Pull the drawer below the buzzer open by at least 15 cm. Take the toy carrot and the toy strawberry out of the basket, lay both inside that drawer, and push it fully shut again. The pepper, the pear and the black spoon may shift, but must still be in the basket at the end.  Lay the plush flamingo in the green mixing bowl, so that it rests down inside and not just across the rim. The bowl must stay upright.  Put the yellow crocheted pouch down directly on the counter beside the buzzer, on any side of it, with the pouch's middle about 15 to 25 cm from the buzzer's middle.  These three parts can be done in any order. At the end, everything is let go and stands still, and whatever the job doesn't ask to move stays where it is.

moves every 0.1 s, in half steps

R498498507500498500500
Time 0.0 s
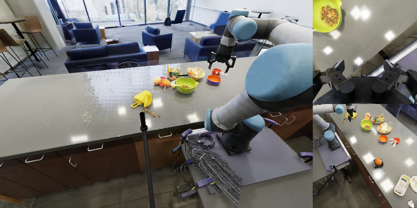C543 R596595428499600500587501452085

R493494527500488500500
R485490558500476500500
R473486597500460500500
R455486637500444500500
R435494676500430500500
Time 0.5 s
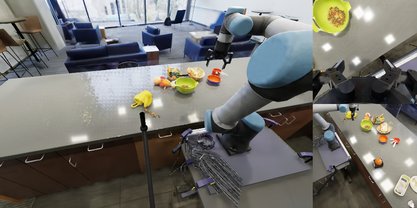C543 R593593438499600500594501465085

R409508710502416499500
R380530737502404499500
R397532689502424499500
R371554698500418500500
R345582701499412498500
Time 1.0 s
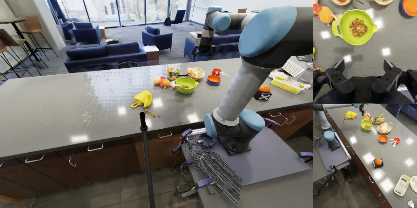C543 R578596469499600500600501507085

R370572659499430498500
R338600670499420498500
R311630669500416500500
R344610631500432500500
R318638630500424500500
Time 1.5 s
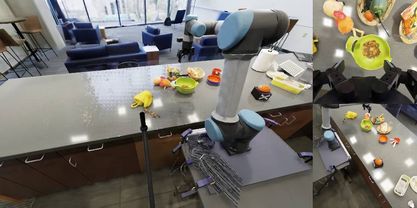C543 R554611495499600500589501546085

R303658620500422500500
R340632589500438500500
R325648580500434500500
R325656566500436500500
R326660555499438498500
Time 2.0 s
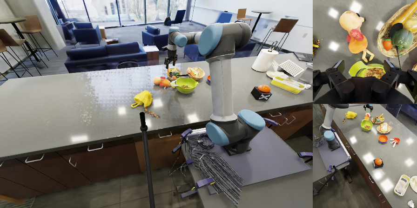C543 R529631510500600500568500574085

R343648542499444498500
R378620526499456498500
R419582514500472500500
R452550505500484500500
R473528501500492500500
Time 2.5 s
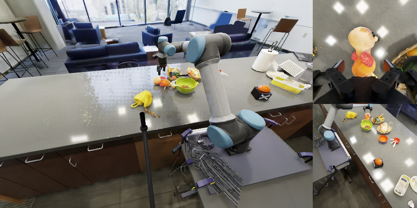C543 R512647514500600500551500586085

R485516500
R491510498
R495508497
R497506497
R499504498
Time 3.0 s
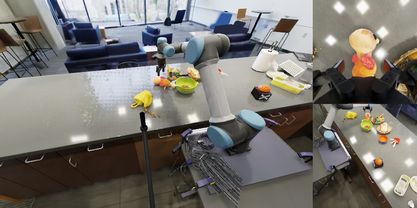C543 R511649514500600500550500587085

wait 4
R502512499
R500524500
R500536500
R500544500
R501548502
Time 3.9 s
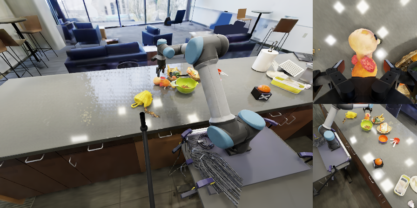C543 R511652514500600500550500587085

R501550502
R501548502
R500548500
R500550500
R500550500
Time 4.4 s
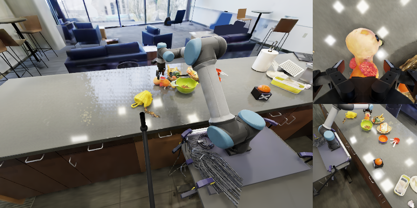C543 R511659514500600500550500587085

R500552500
R500552500
R500552500
R502550499
R501538498500502500460
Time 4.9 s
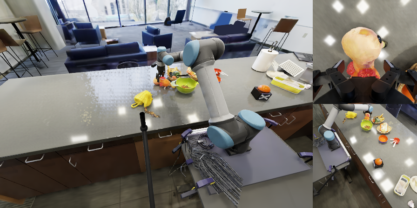C543 R510667515500600500550500587085

R501526498500502500460
R501514498500502500460
R500508500
R500504500500500500460
R500502500500500500460
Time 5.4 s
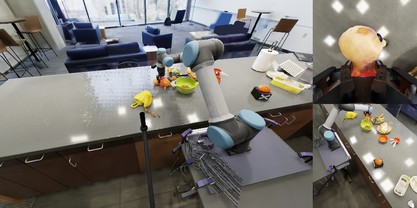C543 R511669514500600500551500586045

R500502500500500500460
R500500500500500500460
R500500500500500500468
R500500500500500500469
R500500500500500500469
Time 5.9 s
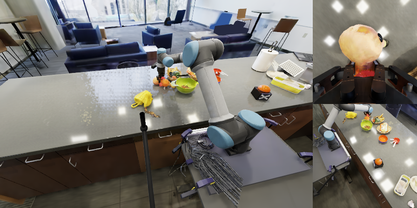C543 R510669514500600500551500586031

R500500500500500500469
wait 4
R475482515
R450464531
R432442540
R425426544
R443408535
R465396522499500498490
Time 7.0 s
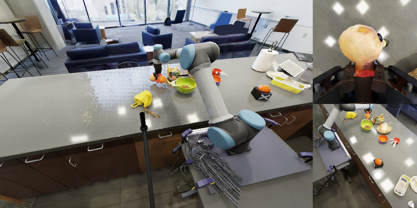C543 R502661519500600500551500586031

R495370505496500493490
R523346492492500488490
R539334483491500484490
R535362484494500487490
R539362483494500487490
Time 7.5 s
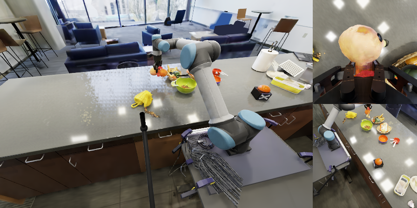C543 R504643518506600495551501586030

R530398489495500491490
R521424494498500494490
R515448500
R509466504
R507474504
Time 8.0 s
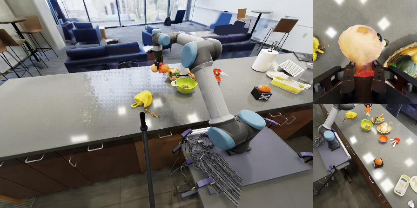C543 R507634517510599493550501586030

R505478505
R505482505
R503486503
R501492504
hold
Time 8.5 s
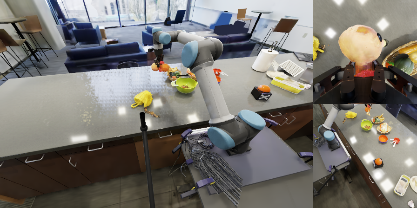C543 R508632517509599494551500586030

hold
R500504500
R499506498
R499506498
R499506498
R499506498
R499506498
R499504498
R499504498
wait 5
R514500498499500498490
R551504490496502493490
R609508476494502485490
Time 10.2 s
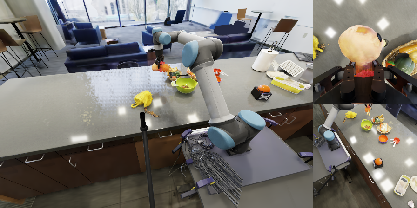C543 R510633517511599494551500586030

R672510456489502476490
R728514430486502471490
R692510438489502474490
R713512415486502473490
R722514396484502471490
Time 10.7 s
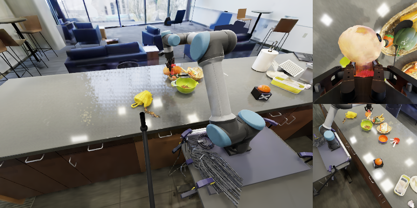C543 R537635508523596487551499586030

R728514378482500472490
R679510398485500477490
R657510402486500481490
R617506421489500484490
R580502446493500490490
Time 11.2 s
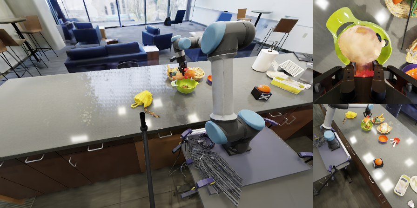C543 R564638493534592479551500586029

R550500465496500493490
R528496482
R516496491
R510494497
R506494500
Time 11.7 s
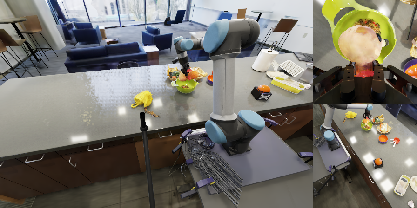C543 R568638489537590478551500586029

R504496501
R502496501
hold
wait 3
R496512501
R496522501
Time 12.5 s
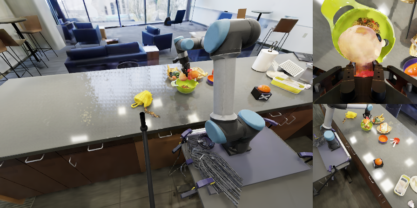C543 R569637489537590478551500586029

R494534502
R496544499
R496550499
R495548497
R495550497
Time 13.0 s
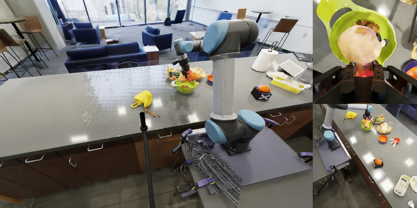C543 R569642490537591479552499586029

R495552497
R495554497
R495556497
R495558497
R495558495
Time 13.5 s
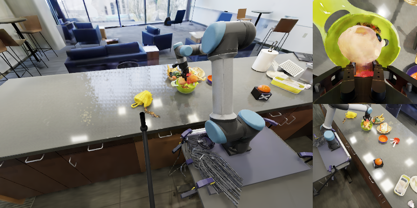C543 R569649490536591479552499586029

R495558495
R495556495
R495556495
R495550495
R495544495
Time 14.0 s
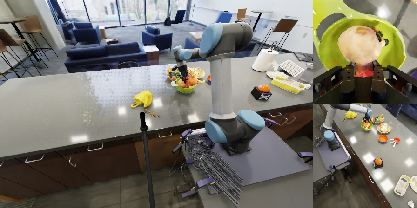C543 R569656490536591479552499586029

R498534499498500501526
R499524502498500501526
R502518506498500501526
R505514509498500501526
R494484514498500501520
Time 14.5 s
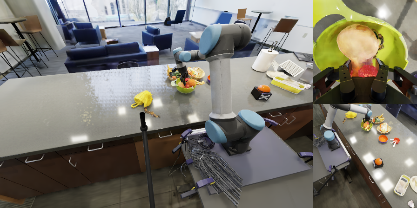C543 R569659490536591478552500586052

R483458519500500500505
R467420524
R456392527
R457376525500500500515
R462368519500500500515
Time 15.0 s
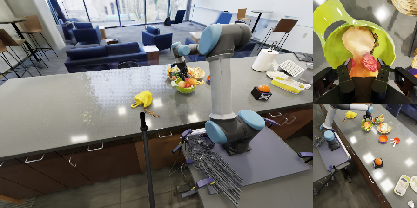C543 R565647494536591478552500585055

R472398512500500500515
R481430505500500500515
R488460501
R490480501
R494490500
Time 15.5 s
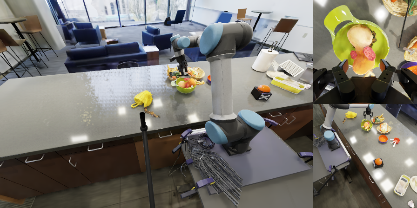C543 R563636495537590478552500585070

R496500499
R498504501
R500508500
R502508499
R502508499
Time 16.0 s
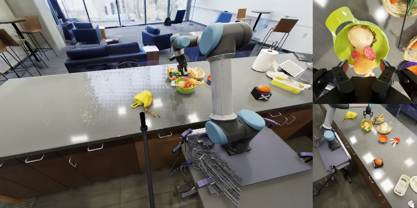C543 R562636495536591478552500585070

R502506499
R502506499
R502504499
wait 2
R493504496
R468510488505504503500
R431518476511510503500
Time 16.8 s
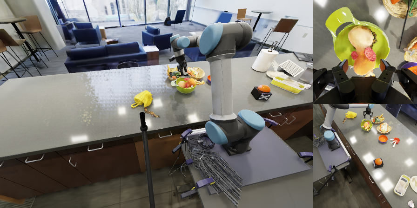C543 R561637495536591479552499585070

R384528456521516507500
R339534435527524509500
R298538409533530514500
R268542384535536519500
R315532402527528515500
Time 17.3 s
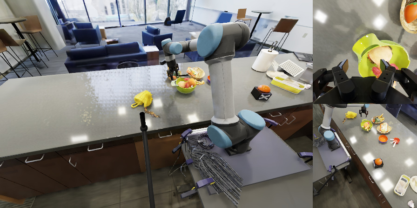C543 R537643485529595487563491577070

R303532383526530520500
R298532364525534522500
R282532337526538526500
R327524364521530523500
R329522349517530524500
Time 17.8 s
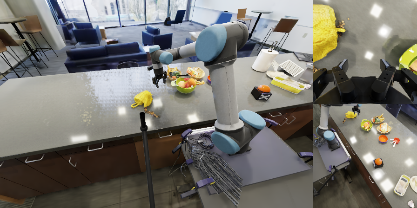C543 R508649465517598495576490564070

R337520340513530525500
R342518330511530526500
R353516331509530526500
R377512350506526523500
R409506382505520517500
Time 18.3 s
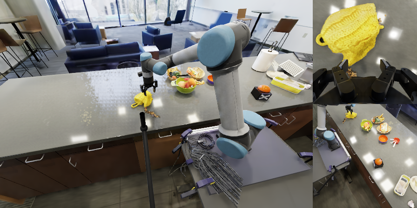C543 R486653442505600499586496552070

R440500421501512512500
R466496453502508508500
R483494476502504506500
R490494488
R494492493
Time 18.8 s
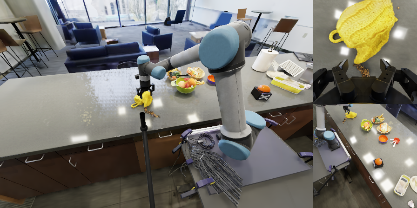C543 R481653434501600500588500548070

R495492497
R497492497
R498494499
hold
hold
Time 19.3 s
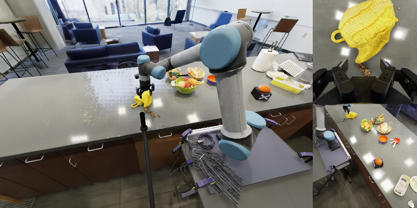C543 R480652434500600500588500548070

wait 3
R501514502
R499526502
R499538502
R499548502
R499550502499498498500
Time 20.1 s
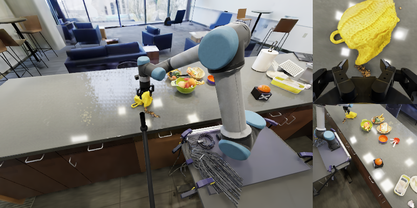C543 R480655434499600500588500548070

R499552502
R500554500
R500554500
R502556499
R502554499
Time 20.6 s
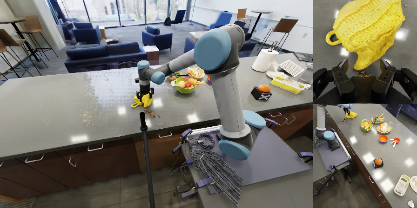C543 R479662434500600500588500548070

R502542499499500498460
R502530499499500498460
R502520499499500498460
R501514498
R501512498498500501460
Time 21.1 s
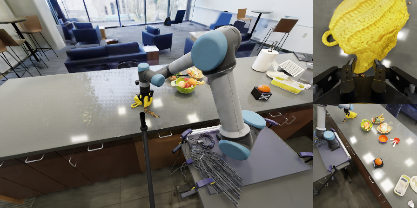C543 R479666434500600500588500548035

R501508498498500501460
R502506499498500501470
R502502499500500500470
R502500501500500500476
R501500502500500500478
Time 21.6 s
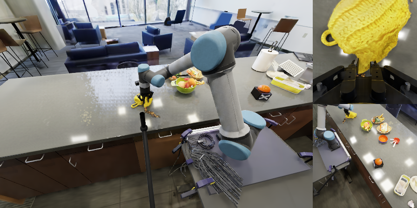C543 R480667434500600500587500548022

R501500502500500500478
R501498502500500500478
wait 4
R501464502
R501430502
R526392503500506500490
R549364505500512500490
R586358509501522502490
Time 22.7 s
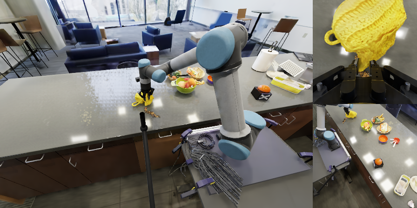C543 R482657434501600499588500547022

R615362511502528501490
R598398508502524501490
R610404509502528501490
R619406508500530500490
R636398510500534500490
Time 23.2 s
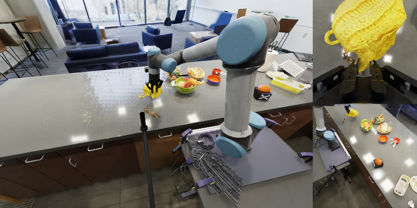C543 R499640436500600500594500534022

R648390510500536500490
R617414509500528500490
R621412508500530500490
R623410509502530501490
R636400510502534501490
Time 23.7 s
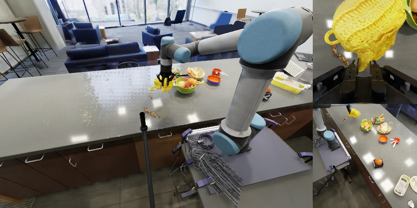C543 R518626438500600499598500518022

R648392510502536501490
R616416507500528500490
R620414506500530500490
R624412507500530500490
R638402509500534500490
